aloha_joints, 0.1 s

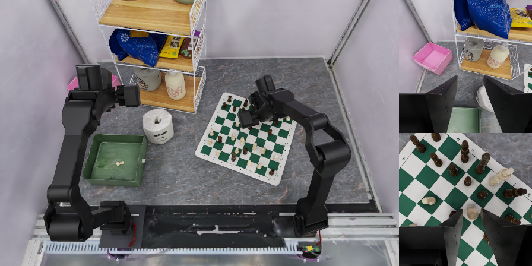R joints 16 109 74 -36 0 -1, 402 -188 47, 32 9 -94, 29 -96 1, 27. L joints 0 70 74 -44 -1 -1, 353 307 286, 76 2 -65, 3 -100 0, 39. Camera -172 13 946, 49 3 -87, 1 -100 -3
[-0.007, 1.227, 1.296, -0.772, -0.024, -0.020, 0.46, 0.286, 1.894, 1.288, -0.625, 0.008, -0.010, 0.32]

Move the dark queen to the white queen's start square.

[-0.007, 1.227, 1.296, -0.772, -0.024, -0.020, 0.47, 0.285, 1.872, 1.321, -0.678, 0.007, -0.011, 0.32]
